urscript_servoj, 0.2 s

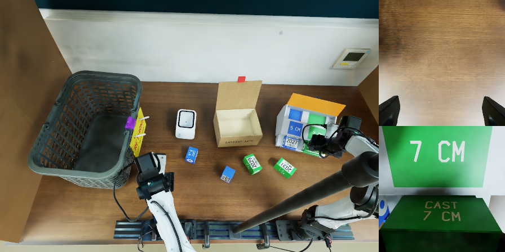R joints -25 90 53 -30 -3 -6, 323 -385 91, 38 -11 -92, -27 -96 0, 78. L joints 24 41 29 -54 9 22, 166 294 104, 42 1 -91, 2 -100 0, 75. Camera -119 211 940, 54 -3 -84, 0 -100 4
servoj([-0.4320, 1.5752, 0.9270, -0.5290, -0.0562, -0.1005]) # right
rq_move(56) # right
servoj([0.4145, 0.7165, 0.4978, -0.9387, 0.1579, 0.3852]) # left
rq_move(62) # left

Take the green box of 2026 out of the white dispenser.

servoj([-0.4101, 1.5607, 0.9189, -0.5370, -0.0656, -0.0992]) # right
rq_move(71) # right
rq_move(61) # left
